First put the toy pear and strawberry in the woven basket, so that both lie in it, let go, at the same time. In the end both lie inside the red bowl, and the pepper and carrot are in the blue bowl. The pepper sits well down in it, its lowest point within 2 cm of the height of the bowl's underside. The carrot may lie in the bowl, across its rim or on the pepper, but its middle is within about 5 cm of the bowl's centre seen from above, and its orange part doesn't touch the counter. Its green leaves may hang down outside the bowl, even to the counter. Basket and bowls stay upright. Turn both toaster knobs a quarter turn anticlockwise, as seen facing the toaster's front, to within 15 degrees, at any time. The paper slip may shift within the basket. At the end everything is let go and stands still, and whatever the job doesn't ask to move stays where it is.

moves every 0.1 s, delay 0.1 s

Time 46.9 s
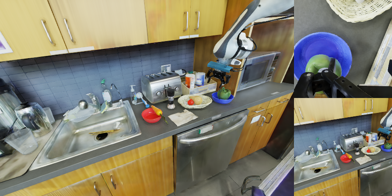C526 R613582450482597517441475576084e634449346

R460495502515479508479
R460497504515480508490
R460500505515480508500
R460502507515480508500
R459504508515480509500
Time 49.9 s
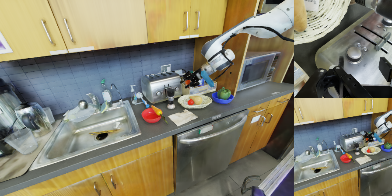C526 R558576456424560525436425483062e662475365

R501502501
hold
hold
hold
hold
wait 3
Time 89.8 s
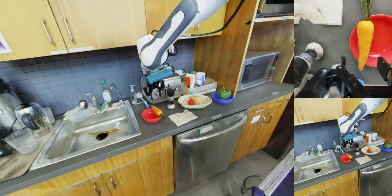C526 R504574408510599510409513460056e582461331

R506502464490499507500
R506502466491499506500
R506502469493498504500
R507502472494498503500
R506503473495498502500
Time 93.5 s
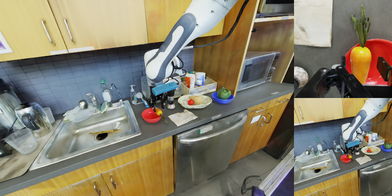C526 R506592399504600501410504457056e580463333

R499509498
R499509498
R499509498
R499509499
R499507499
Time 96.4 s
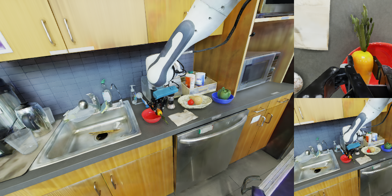C526 R506597398502600500410502456034e580465335

R500486500501500500466
R500473500
R500452500
R503437499
R512434500
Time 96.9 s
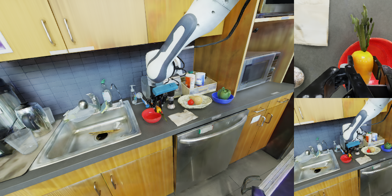C526 R505590399500600501410500456034e583462334

R519438502
R531452505500502497490
R539464508500502497490
R547477510500502497490
R551484511
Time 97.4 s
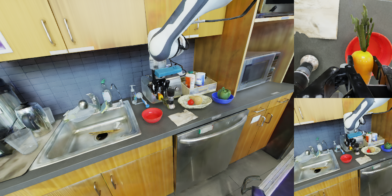C526 R511569400499600500410499457034e593452330

R551488510
R552491510
R552492510501500498490
R550494510
R549495511
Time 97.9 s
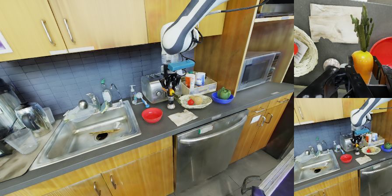C526 R529566405501600499409500458034e602447328

R549495512
R547496513502500500490
R548496514
R548496514
R547497514503500499490
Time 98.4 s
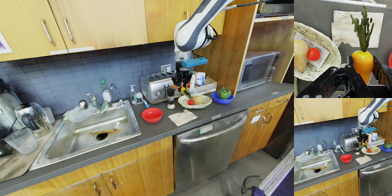C526 R546565409500600499409500459034e610443327

R547497514
R547497514
R546498514
R547498515502500500490
R548498515
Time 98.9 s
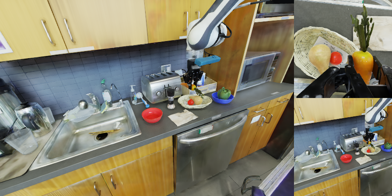C526 R563566413501600500408500460034e617441325

R547499515
R548499516502500499490
R548500516
R546500516
R547500516502500499490
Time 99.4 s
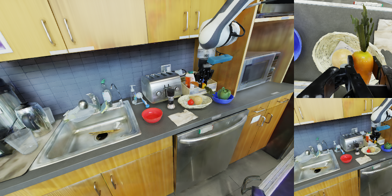C526 R581567417500600500408500461034e622440324

R547501517
R547501517
R547502517503500499490
R548502517
R547503516
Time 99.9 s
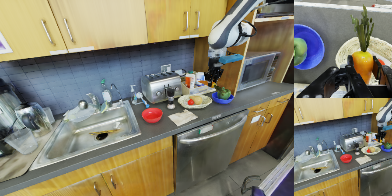C526 R598568422500600500407500462034e626440325

R547505517502500499490
R546508517
R544511518501501499490
R541518518
R539525519
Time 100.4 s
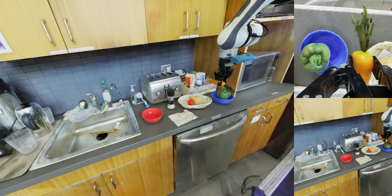C526 R615570425500600501407500463034e628440327

R533534519
R528541518
R518533516
R511533514
R506530514
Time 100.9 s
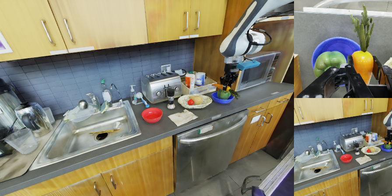C526 R625581427500600501407500464034e626443334

R503528514
R503521514
R503519513
R502517514
R502515514
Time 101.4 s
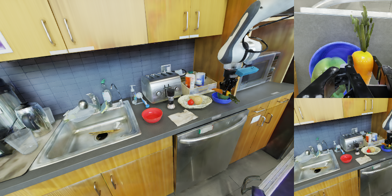C526 R626589427500600501407500464034e623446340

R502515514
R502512514
R502511514
R501511515
R501512515
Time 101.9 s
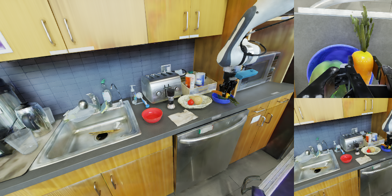C526 R626593427500600501407501464034e622447342

R501512515
R502510515
R502507515
R502505515
R501504515
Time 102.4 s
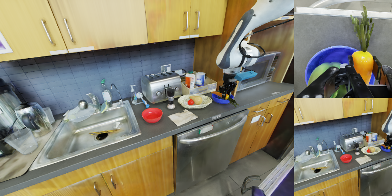C526 R626595427500600501407501464034e621449344

R501503514
R501504512
R501503508
R501503504
hold
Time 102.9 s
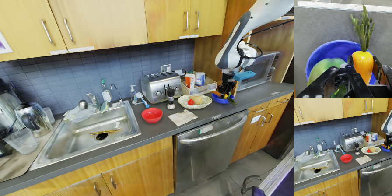C526 R626596430501600502407501464034e620450346

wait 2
R500498499
R500498499
R500498499
R499498499
R499498499
R499498499
R499498499
R499498499501500500514
R499497499501500500511
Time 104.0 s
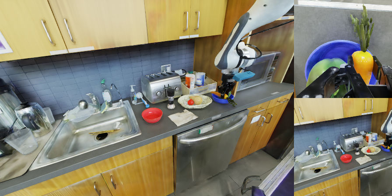C526 R626597431501600502407502464034e620451347

R499498498500500500511
R499498497
R499486496
R499473496
R489464495500498499500
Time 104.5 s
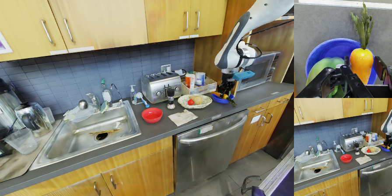C526 R626595432501600503407502463045e620450345

R481459493500497498500
R469464491500496497540
R462471489500495496540
R460479489499494495538
R459485490499494494528
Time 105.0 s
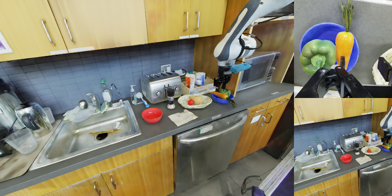C526 R616582432501600506410504456063e622445337

R459489492500494494518
R459491493500494494509
R458494494500493494500
R458496496500493494500
R461497498501493494500
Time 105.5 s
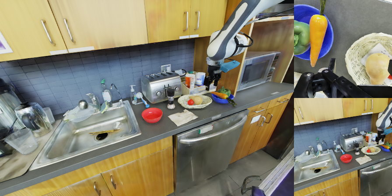C526 R599578429504600509416508446086e620443333

R472499500500496494500
R478501501500497494500
R483503502500498494500
R484504503500498494500
R485506503500499494500
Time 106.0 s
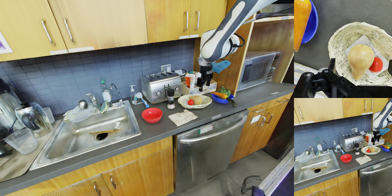C526 R587577427506599511421512439086e617443332

R488506504499499495500
R490507505499500495500
R492507505499500495500
R492507505499500495500
R492507505500500495500
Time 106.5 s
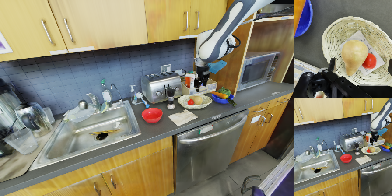C526 R582577427507599512424513437086e616444332

R492507505500500495500
R495507505500501495500
R498506505499502495500
R500506505499502496500
R501506505499502496500
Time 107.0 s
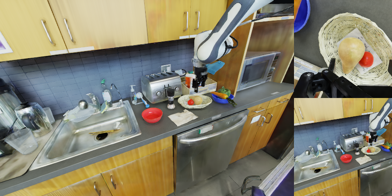C526 R579577427508599513425514435086e615444332

R501506505499502496500
R501506505499502496500
R500505505500502496500
R500504504500502497500
R500503502
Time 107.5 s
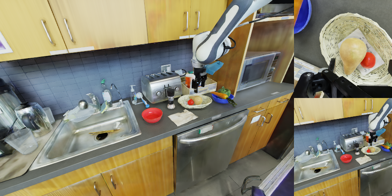C526 R579578428511599512425516436086e613445334

hold
R502499500
R502498500
R502498499
R501498498
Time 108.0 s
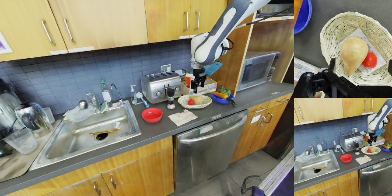C526 R579579428512599512424517437086e612446335

R500498498
R500498498
R500498498
R501498498
R501498498
R501504498503494501500
R502510499507488502500
R503518500510483503500
R504525500511481504500
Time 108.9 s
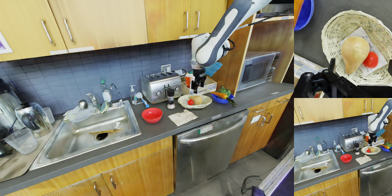C526 R579580429512598516428519434086e612446335

R505532502507485503500
R505538505504490502500
R503531508502494502500
R502532511502496501500
R501530512501497501500
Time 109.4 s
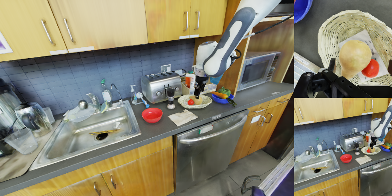C526 R581589428507597524435522427086e611448338

R500525512501497501500
R499524513501497501500
R498522513501497501500
R497522513501497502500
R497520512501497502500
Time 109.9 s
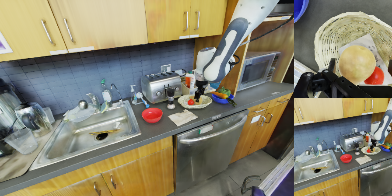C526 R582596430507597524436523427086e607451342

R497518511501497502500
R497517511501498502500
R497516510501498502500
R497517510
R497515509
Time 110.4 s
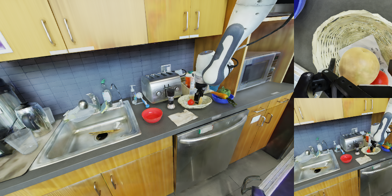C526 R582600431507597524436523427086e606454345

R497513509
R497511508
R496509507
R496508507
R496507507
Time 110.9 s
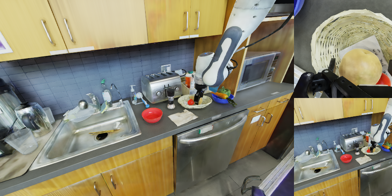C526 R582602432507597524436523426086e605455347

R498507506
R499505504
R499503502
hold
hold
